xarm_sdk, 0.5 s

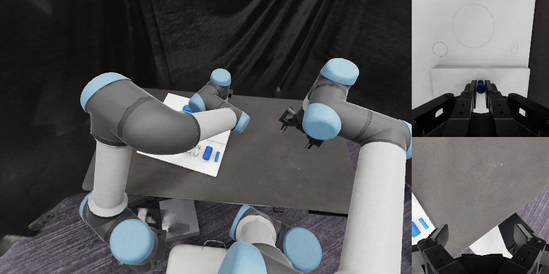R 330 -253 307, -2 1 -100, -66 -75 1, 85. L 559 3 56, 0 0 -100, -26 -96 0, 12. Camera -87 49 963, 52 0 -85, 4 -100 3
right.set_servo_cartesian([329.8, -252.5, 306.6, 179.6, 1.3, -41.3])
right.set_gripper_position(849)
left.set_servo_cartesian([559.3, 2.6, 55.8, 180.0, 0.2, -15.3])
left.set_gripper_position(116)

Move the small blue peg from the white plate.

right.set_servo_cartesian([329.7, -252.5, 306.6, 179.6, 1.3, -41.3])
left.set_servo_cartesian([561.4, 0.2, 79.9, 179.7, -0.4, -15.3])
left.set_gripper_position(0)
